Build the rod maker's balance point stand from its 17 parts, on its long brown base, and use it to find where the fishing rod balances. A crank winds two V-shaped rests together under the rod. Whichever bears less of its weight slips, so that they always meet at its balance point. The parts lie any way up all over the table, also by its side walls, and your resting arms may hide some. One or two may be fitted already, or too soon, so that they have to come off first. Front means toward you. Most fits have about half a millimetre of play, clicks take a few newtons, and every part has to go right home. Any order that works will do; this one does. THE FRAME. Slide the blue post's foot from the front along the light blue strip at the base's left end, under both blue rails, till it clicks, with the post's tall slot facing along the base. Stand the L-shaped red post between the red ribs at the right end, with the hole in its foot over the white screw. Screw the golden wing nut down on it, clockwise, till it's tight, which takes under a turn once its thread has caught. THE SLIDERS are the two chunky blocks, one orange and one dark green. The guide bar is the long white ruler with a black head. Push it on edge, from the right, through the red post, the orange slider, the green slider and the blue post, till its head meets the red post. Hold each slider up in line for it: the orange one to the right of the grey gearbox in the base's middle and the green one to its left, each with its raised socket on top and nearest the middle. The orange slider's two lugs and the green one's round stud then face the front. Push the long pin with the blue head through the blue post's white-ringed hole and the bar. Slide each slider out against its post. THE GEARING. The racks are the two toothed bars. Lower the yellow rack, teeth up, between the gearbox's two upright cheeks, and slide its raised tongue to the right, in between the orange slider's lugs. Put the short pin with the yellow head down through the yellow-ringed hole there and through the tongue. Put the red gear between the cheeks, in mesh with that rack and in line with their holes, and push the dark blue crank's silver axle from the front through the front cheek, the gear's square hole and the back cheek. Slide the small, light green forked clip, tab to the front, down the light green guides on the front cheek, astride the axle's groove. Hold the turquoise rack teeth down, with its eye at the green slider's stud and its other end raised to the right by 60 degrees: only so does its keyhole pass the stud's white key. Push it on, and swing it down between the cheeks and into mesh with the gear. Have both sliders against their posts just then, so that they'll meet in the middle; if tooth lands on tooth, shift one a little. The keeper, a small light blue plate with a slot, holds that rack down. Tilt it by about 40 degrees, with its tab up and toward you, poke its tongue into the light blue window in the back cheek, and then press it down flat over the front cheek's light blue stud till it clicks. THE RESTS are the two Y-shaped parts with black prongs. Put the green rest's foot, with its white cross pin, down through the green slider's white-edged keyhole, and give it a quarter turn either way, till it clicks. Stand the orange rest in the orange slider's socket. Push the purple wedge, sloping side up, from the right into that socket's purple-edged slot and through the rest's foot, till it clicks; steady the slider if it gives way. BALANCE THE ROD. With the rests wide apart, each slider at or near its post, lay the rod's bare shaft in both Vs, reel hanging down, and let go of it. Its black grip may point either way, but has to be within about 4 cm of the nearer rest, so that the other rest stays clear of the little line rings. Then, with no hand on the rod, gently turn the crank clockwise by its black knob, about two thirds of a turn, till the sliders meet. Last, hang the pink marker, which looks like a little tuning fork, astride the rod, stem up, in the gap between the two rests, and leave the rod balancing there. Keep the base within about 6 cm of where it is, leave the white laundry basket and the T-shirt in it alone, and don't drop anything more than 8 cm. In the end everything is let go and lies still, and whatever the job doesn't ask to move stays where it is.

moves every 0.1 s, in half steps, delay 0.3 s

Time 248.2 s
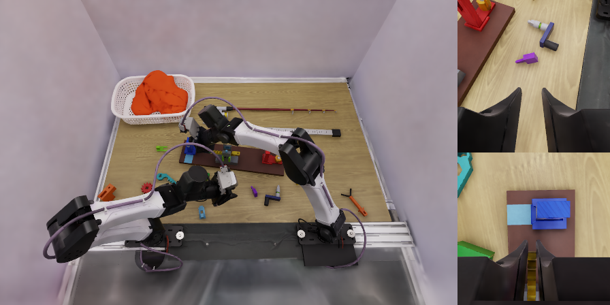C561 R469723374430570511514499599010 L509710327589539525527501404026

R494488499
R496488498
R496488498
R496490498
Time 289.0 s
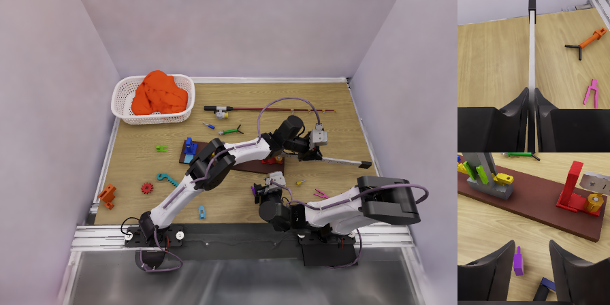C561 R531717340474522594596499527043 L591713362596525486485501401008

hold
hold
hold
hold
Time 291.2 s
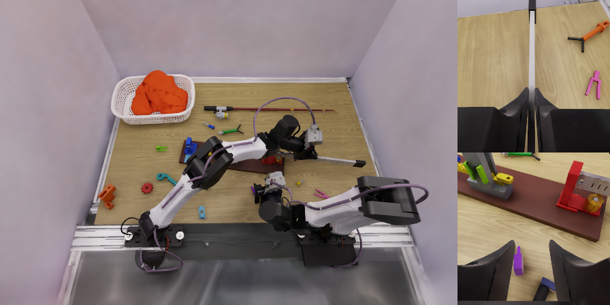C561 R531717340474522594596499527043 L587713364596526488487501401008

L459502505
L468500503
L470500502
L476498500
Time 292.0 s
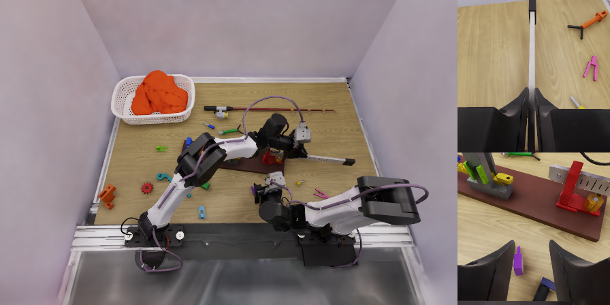C561 R531717340474522594596499527043 L577714366596526489488500401008

L484500499500502500493
L483500500
L487500499
L490500497
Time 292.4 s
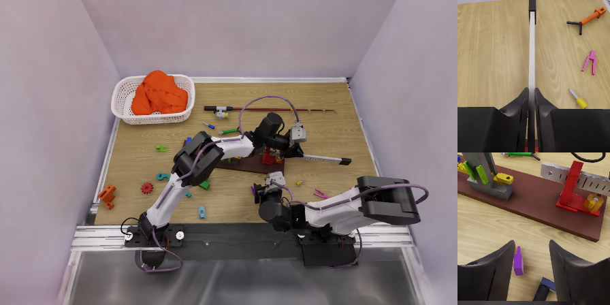C561 R531717340474522594596499527043 L574714366596526489488500401008

L492498496502504499493
L495498496
L498498497
L499498496
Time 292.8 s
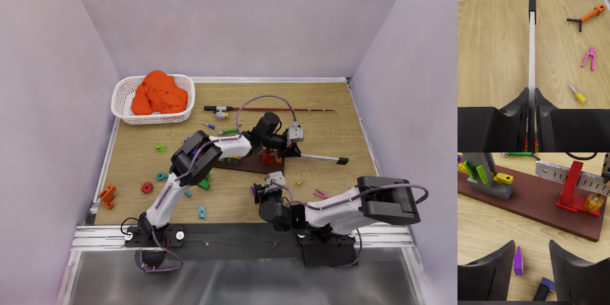C561 R531717340474522594596499527043 L572714367596526489489500401008

L500498497
hold
hold
hold
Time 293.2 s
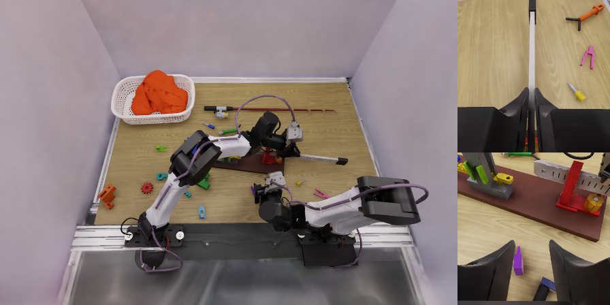C561 R531717340474522594596499527043 L571714367596526488488500401008

hold
hold
L502498499500500500518
L502498499500500500518
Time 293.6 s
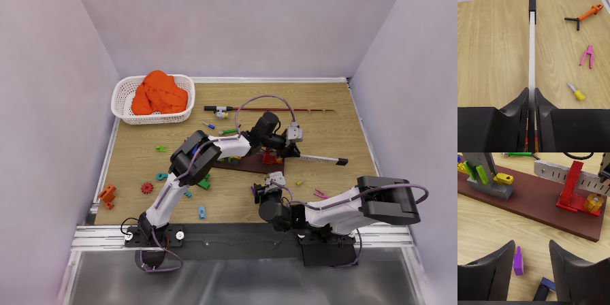C561 R531717340474522594596499527043 L571714366596526487487500401008

L500498500500500500516
L500504500
L500512500
L500514500
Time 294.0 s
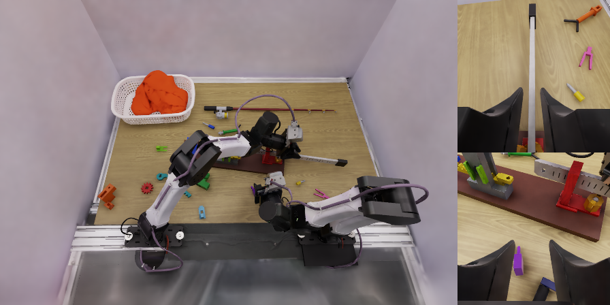C561 R531717340474522594596499527043 L572712366596524487486501401024

L500514500
L494512502
L488508501
L487506502
L480502502
L474498501
L476498497
L483500497
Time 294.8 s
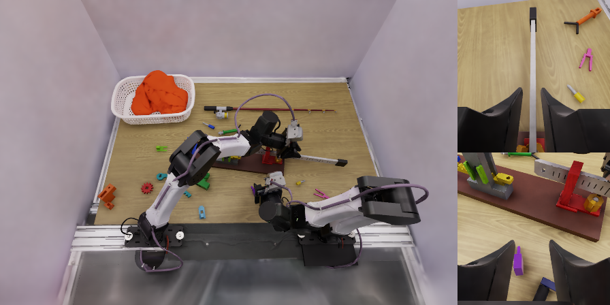C561 R531717340474522594596499527043 L571711367596524488487502401024

L489506495
L490512493496500505500
L490514493496500505500
L490514493496500505500
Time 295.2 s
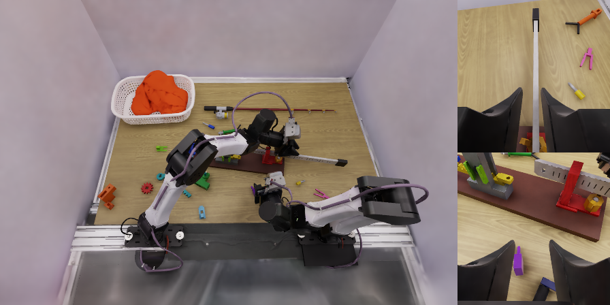C561 R531717340474522594596499527043 L569709368596524488487503401024

L494510495
L496504498
hold
hold
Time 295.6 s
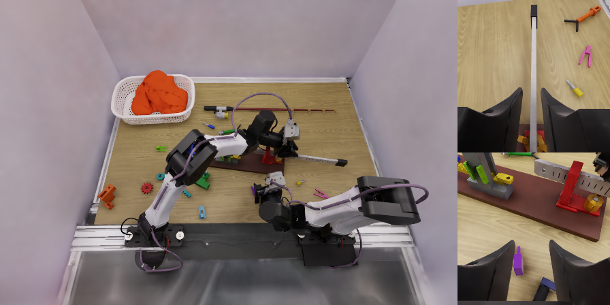C561 R531717340474522594596499527043 L569711367596525488487501401024

hold
hold
hold
hold
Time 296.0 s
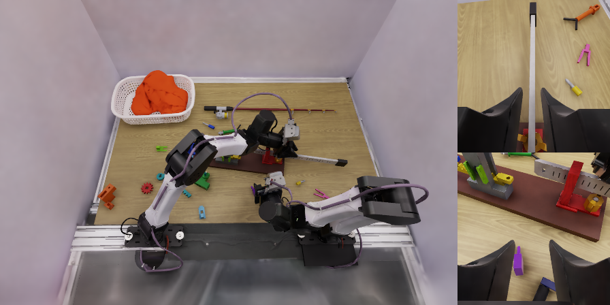C561 R531717340474522594596499527043 L568711367596526488487501401024

R490494493495492493500 L486492505498500501515
R482488486492486489500 L474480511498498501515
R478486476484480484500 L455466527498494504511
R472486471479476481500 L443454541497490507500
R476496470477476477500 L444456542499490508500
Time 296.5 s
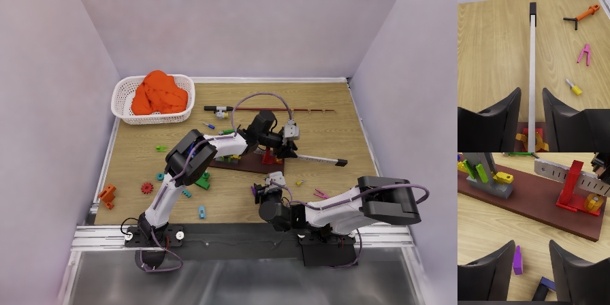C561 R531717339473524593596497528043 L567711367596526488487500401038

R488506469474478474500 L441464545495488513500
R497512468474480474500 L442476546493486517500
R500508468474482477500 L441476552491482519500
R500504476478486483500 L456476546495486513500
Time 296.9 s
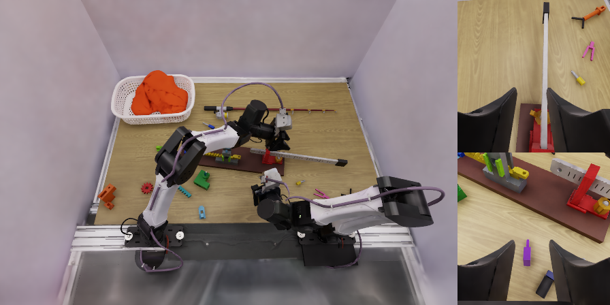C561 R528714336465534587592493539043 L558703374596529494494500400039

R503500476477488485500 L452472549496482515500
R507498475474488484500 L447472553496478518500
R509492474471488484500 L437474560496474522500
R508492480476492487500 L448478552498478518500
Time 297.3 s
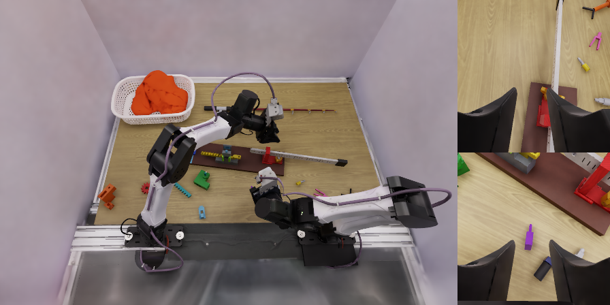C561 R528716331463547580587489547043 L549701381593536499501494400039

R515492480474494487500 L441482552497476520500
R522494479472496485500 L436488548495476523500
R525486477468496486500 L426488551491472526500
R519486482476498490500 L441486542495478521500
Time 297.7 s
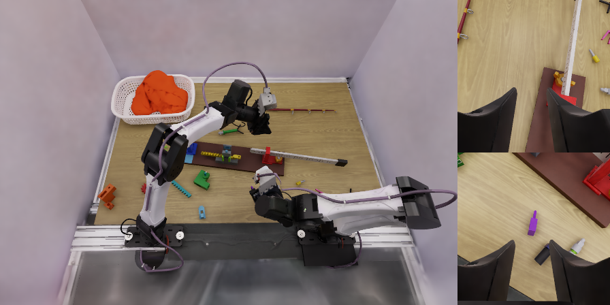C561 R529715327462559571583488554043 L540697388590543507512492401039

R522486479473498490500 L435492536495478521500
R528486477470498489500 L430496533495478523500
R531480475465498488500 L418496536493474527500
R523480481474500494500 L437490532498478521500
